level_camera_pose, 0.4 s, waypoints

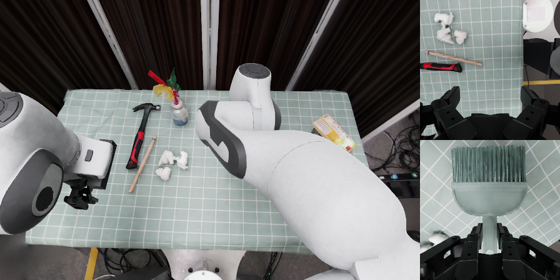R 74 762 284, -8 98 -20, 71 -9 -69, 20. L -264 595 143, 0 100 -2, -9 -3 -100, 85. Camera 896, 1 92 39, 100 -1 0
R518691321492598480571491431020 L434649286500600498491497400085

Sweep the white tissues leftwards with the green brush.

R535696309506600497562494422000
